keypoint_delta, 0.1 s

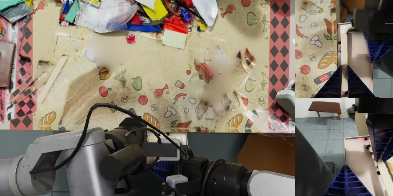R 27 719 -187, -85 53 2, 2 0 100, 2. L 15 699 -115, 37 93 -1, -2 -1 -100, 13. Camera 715, 3 100 -2, 100 -3 0

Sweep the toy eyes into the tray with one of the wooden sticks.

R500500500500500505500500496 L500487503501500513500499486
